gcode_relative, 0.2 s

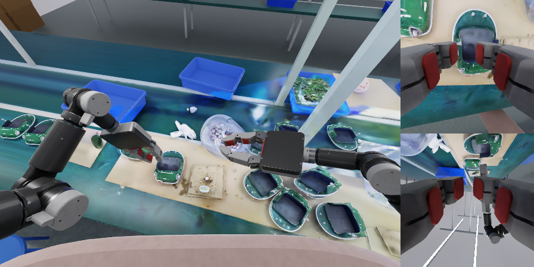R 442 -96 264, 38 85 -37, -92 40 -4, 21. L 478 196 101, 8 -32 -94, -14 -94 31, 39. Base. Camera 77 1 808, 61 -2 -79, -1 -100 1

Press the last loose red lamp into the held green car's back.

M2
